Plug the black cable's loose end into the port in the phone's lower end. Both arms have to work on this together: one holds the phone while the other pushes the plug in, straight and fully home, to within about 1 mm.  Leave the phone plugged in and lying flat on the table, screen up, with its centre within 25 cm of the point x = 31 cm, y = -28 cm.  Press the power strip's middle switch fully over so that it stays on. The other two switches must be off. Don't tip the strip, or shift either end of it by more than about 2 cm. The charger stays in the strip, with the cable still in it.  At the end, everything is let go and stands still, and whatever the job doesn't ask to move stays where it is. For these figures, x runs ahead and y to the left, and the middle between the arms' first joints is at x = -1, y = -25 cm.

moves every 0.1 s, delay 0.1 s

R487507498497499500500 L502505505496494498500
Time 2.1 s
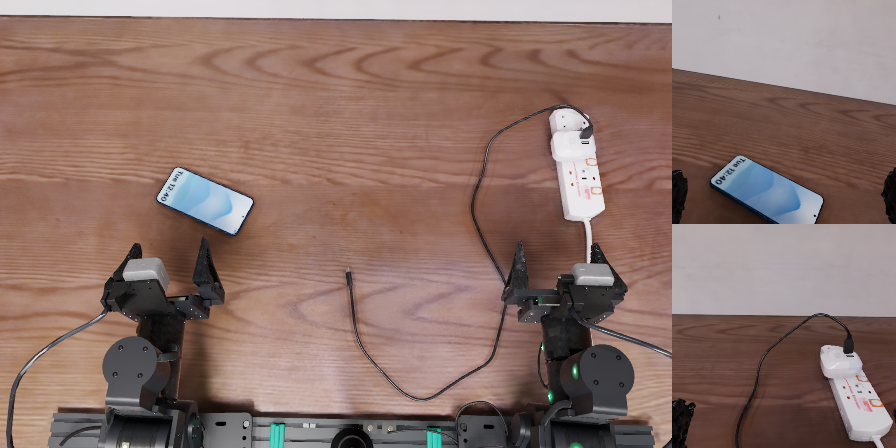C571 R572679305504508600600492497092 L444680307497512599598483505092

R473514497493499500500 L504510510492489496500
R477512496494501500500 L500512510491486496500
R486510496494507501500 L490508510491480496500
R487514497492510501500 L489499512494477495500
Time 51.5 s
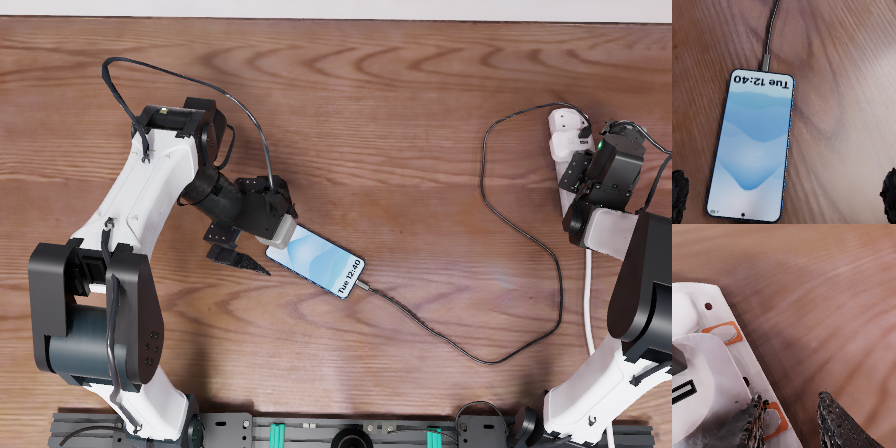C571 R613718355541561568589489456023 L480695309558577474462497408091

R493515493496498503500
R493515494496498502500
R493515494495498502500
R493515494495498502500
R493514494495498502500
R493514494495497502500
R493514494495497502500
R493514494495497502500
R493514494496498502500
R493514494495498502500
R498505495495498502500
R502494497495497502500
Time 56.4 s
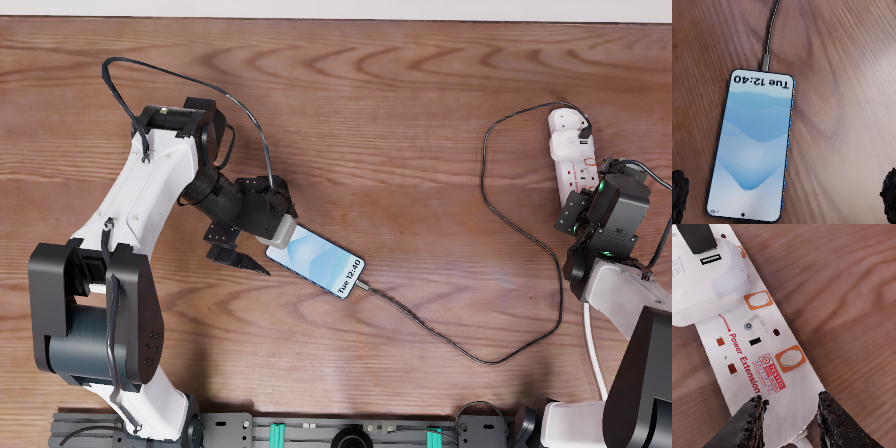C571 R604711334537566566590490458023 L480695309558577474462497408091

hold
hold
hold
hold
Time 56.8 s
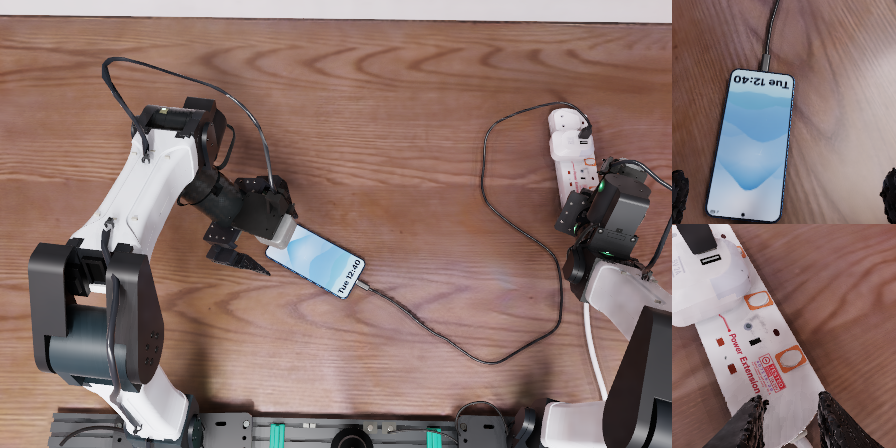C571 R604711334537566566590490458023 L480695309558577474462497408091

hold
hold
hold
hold
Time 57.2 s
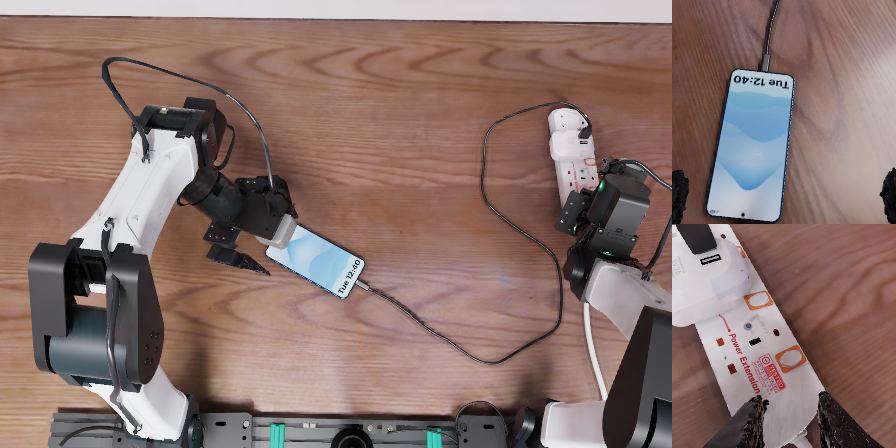C571 R604711334537566566590490458023 L480695309558577474462497408091

done
